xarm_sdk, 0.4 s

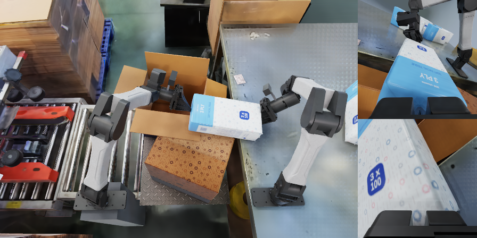R 318 -335 343, -11 75 -66, 74 -38 -56, 0. L 372 -11 393, -23 -96 -19, -90 13 42, 0. Camera -122 46 1212, 48 -1 -88, -2 -100 0
right.set_servo_cartesian([318.3, -334.6, 343.1, -139.8, -30.6, 39.4])
right.set_gripper_position(0)
left.set_servo_cartesian([371.7, -11.1, 392.6, 113.8, -62.4, -34.8])
left.set_gripper_position(0)

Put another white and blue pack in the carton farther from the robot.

right.set_servo_cartesian([337.7, -264.8, 369.0, -135.4, -42.0, 40.4])
left.set_servo_cartesian([359.5, 17.7, 416.0, 106.6, -55.7, -27.9])
